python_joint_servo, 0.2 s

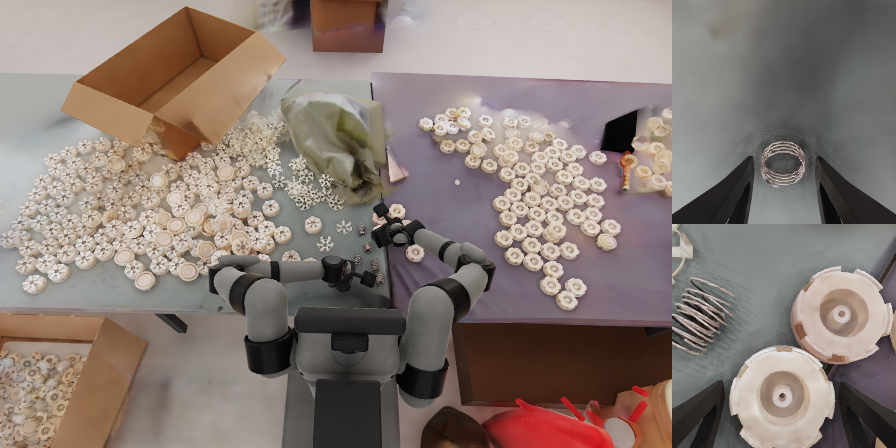R joints -47 33 -71 -72 61 23 -1, 525 -129 19, 46 32 -83, 58 -82 1, 73. L joints -40 32 -81 -115 -22 59 -56, 313 5 22, -2 -9 -100, -97 25 0, 39. Camera -188 19 1233, 52 1 -85, 3 -100 0
right.servo_j([-0.825, 0.580, -1.236, -1.252, 1.058, 0.400, -0.014])
right.gripper.move(0.073)
left.servo_j([-0.696, 0.563, -1.408, -1.999, -0.387, 1.030, -0.981])
left.gripper.move(0.039)

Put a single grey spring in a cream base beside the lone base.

right.servo_j([-0.825, 0.576, -1.231, -1.245, 1.055, 0.398, -0.024])
right.gripper.move(0.044)
left.servo_j([-0.697, 0.562, -1.406, -1.996, -0.387, 1.026, -0.982])
left.gripper.move(0.013)
